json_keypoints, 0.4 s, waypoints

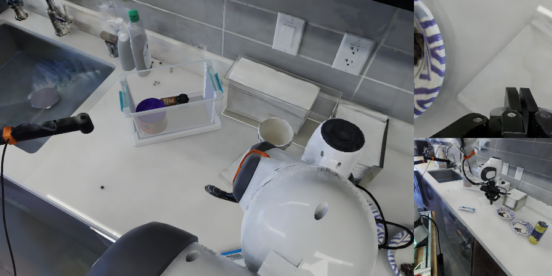R 552 109 66, 8 3 -100, -66 75 -3, 6. Camera 156 31 851, 40 40 -83, 71 -71 0
{"arm": {"points": [541.9, 105.5, 185.1, 560.4, 99.0, 66.0, 543.4, 118.6, 65.1]}}

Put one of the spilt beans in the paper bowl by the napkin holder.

{"arm": {"points": [593.7, 26.3, 196.5, 609.7, 27.0, 77.2, 594.5, 40.4, 76.9]}}
